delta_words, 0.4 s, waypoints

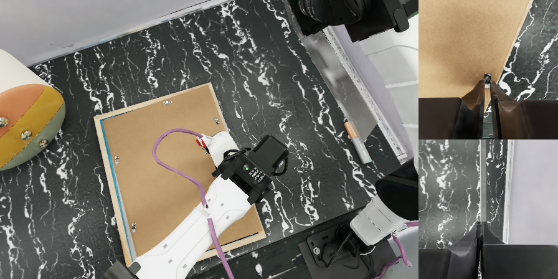R 181 434 368, 6 71 70, 84 -41 35, 1. L 78 709 91, -4 97 23, 83 -9 55, 7. Camera 757, 0 96 29, 100 0 0

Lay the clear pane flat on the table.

R left 22 down 24 away 47 tipaway 6 cw 1 tipright 10 close 1 L left 28 down 2 near 17 tipnear 2 tipleft 2 close 7
